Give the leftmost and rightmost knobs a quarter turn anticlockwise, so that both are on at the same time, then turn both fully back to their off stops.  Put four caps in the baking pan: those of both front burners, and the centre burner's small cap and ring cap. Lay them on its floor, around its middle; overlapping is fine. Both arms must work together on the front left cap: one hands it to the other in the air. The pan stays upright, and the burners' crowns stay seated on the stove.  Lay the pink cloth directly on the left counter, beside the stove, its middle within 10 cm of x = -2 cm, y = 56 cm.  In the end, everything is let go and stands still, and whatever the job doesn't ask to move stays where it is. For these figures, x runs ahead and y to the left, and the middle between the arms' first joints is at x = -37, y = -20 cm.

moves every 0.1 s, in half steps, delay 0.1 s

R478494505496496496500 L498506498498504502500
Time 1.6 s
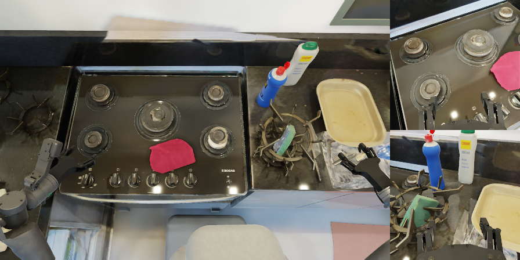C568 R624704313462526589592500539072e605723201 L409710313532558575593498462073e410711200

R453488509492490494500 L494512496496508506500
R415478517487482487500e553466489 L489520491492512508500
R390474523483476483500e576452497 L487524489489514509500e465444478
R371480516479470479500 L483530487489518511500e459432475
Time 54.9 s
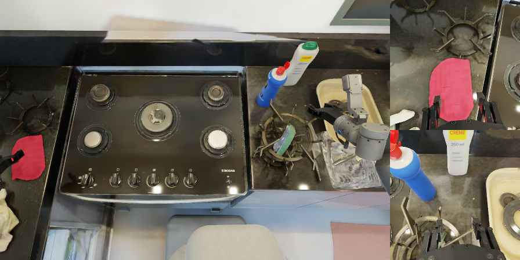C568 R596700349489568572599502513049e642675235 L343717313477574564594500534060e393646202

R358496489508470500500
R356496489508470502500
R356496489510470503500
R356498489510470503500
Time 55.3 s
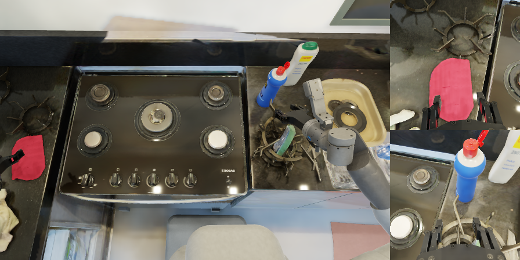C568 R568700347474564572594502533049e637684245 L343717313477574564594500534060e393646202

R356506493508470502500e460528562
R356512497508468500500e456522563
R360522503508472502500
R363530508506476504500
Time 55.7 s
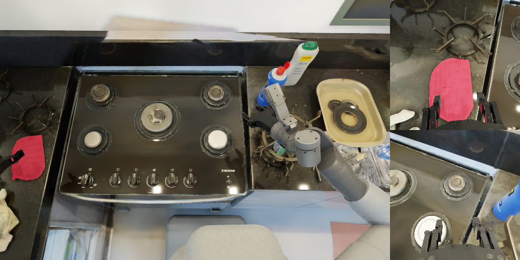C568 R539703347459559569586500551049e627691257 L343717313477574564594500534060e393646202

R365542512502482504500
R369548518500486506500
R372558522498488506500
R380566527498490504500
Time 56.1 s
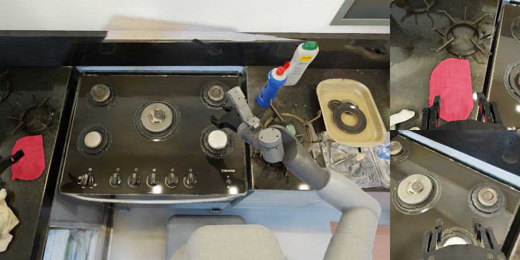C568 R513713351449557565580503560049e612698267 L343717313477574564594500534060e393646202

R382570531500490504500
R384572533500490506500
R386574533498490504500
R388574533500490504500
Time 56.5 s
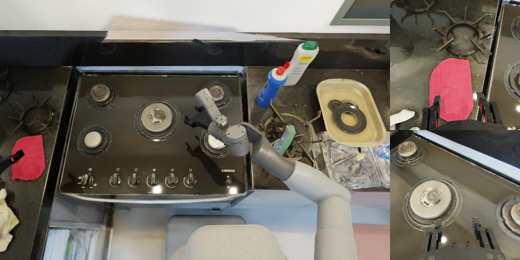C568 R489727357443555561575506566049e595702275 L343717313477574564594500534060e393646202

R390572535500490504500
R392574534500490502500e393506518
R412558529500494502500e405502510
R431548520498496504500
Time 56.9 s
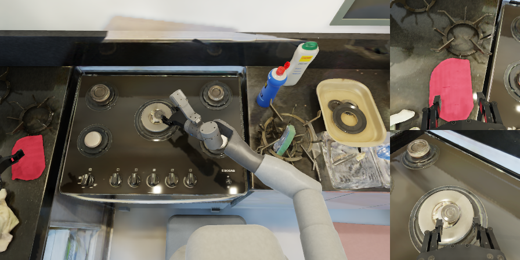C568 R467740363437553557570508571049e578703279 L343717313477574564594500534060e393646202

R469526514
R492506508
R504498506
R502496504
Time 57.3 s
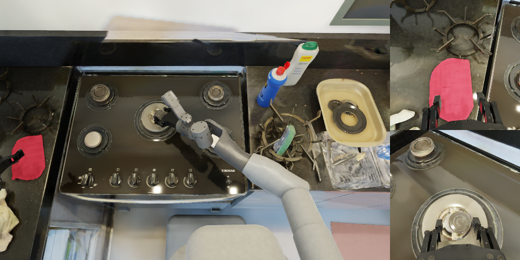C568 R464744364436553556570509571049e571702280 L343717313477574564594500534060e393646202

R502496504
R502496504
hold
hold
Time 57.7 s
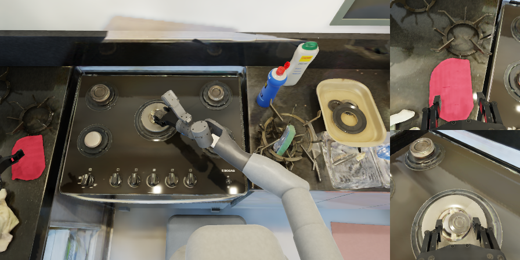C568 R464743365436552556570509571049e570702280 L343717313477574564594500534060e393646202

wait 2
R493512510
R487522517
R487526511
R492526504
R496524500
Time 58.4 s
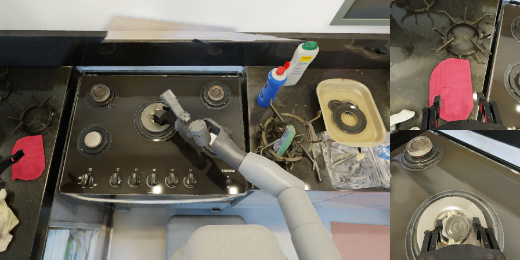C568 R462748368436552556570508571049e567702280 L343717313477574564594500534060e393646202

R496524496
R498514496
R498508496
R496502496500500500460
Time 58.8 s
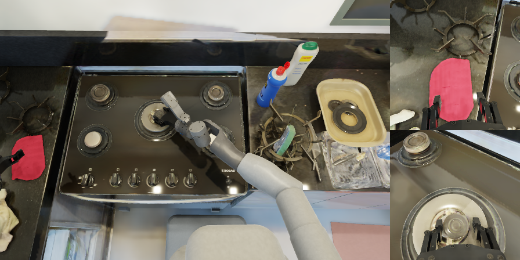C568 R462750368436552556570508571049e566702280 L343717313477574564594500534060e393646202

R496502496500500500460
R498504496498500500460
R498504496498500500460
R498504496498500500460
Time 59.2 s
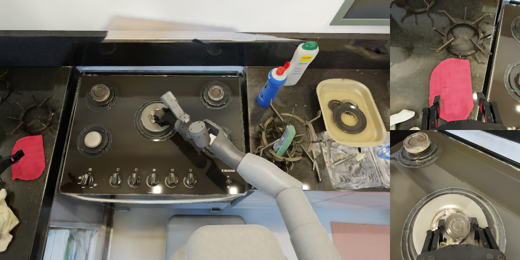C568 R462750367436552556570508571042e566702280 L343717313477574564594500534060e393646202

R498492498
R498480498
R500454500
R504430506
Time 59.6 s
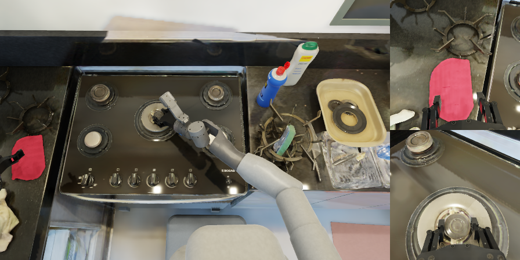C568 R461748366436554555570509571042e567701280 L343717313477574564594500534060e393646202

R503430510e519474517
R502442508e513476515
R504468508
R502484506
